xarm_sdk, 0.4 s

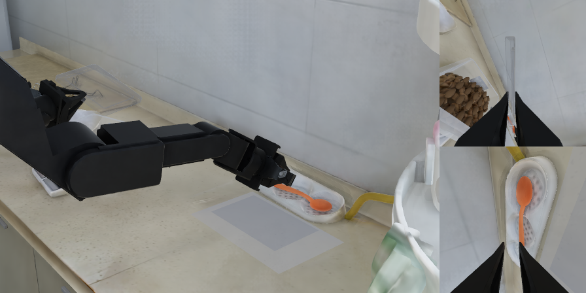R 686 -210 67, 83 -1 -55, -55 1 -83, 25. L 411 154 201, 97 26 1, 8 -35 93, 10. Camera -137 -1043 621, 57 72 -39, 79 -62 0
right.set_servo_cartesian([685.6, -210.3, 66.6, -123.4, 0.2, -90.7])
right.set_gripper_position(208)
left.set_servo_cartesian([410.9, 153.9, 201.2, 89.4, -20.9, 105.3])
left.set_gripper_position(89)

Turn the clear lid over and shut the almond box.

right.set_servo_cartesian([684.3, -208.5, 64.6, -124.1, -0.4, -90.5])
right.set_gripper_position(219)
left.set_servo_cartesian([399.1, 164.5, 177.9, 94.5, -3.8, 106.5])
left.set_gripper_position(24)
